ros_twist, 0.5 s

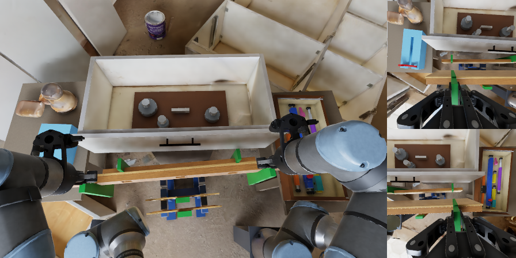R 278 -230 895, 11 2 -99, 12 -99 0, 18. L 210 302 894, 10 2 -100, 13 -99 0, 18. Camera 148 6 1476, 37 -1 -93, 4 -100 2

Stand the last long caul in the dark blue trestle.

right_twist: {linear: {x: -0.004, y: 0.000, z: -0.052}, angular: {x: 0.00, y: 0.00, z: 0.00}}
right_gripper: {position: 0.000}
left_twist: {linear: {x: -0.005, y: -0.001, z: -0.053}, angular: {x: 0.00, y: 0.00, z: 0.00}}
left_gripper: {position: 0.000}
